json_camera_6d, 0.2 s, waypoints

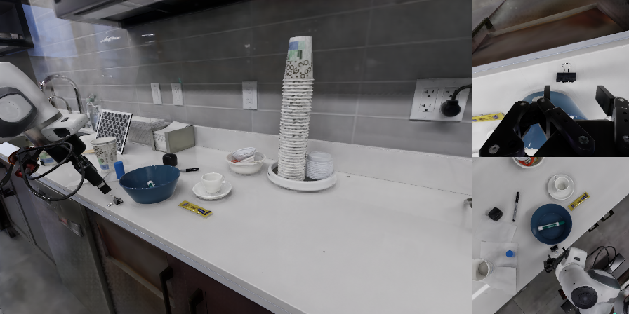R -374 82 656, 35 75 56, -65 -23 72, 63. Camera 347, -3 -94 -33
{"arm": {"position": [-0.374, 0.082, 0.656], "rotation": [-0.673, 0.615, -0.411, -0.653, -0.232, 0.721], "gripper": 0.063}}

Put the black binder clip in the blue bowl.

{"arm": {"position": [-0.374, 0.082, 0.656], "rotation": [-0.673, 0.616, -0.411, -0.653, -0.232, 0.721], "gripper": 0.063}}
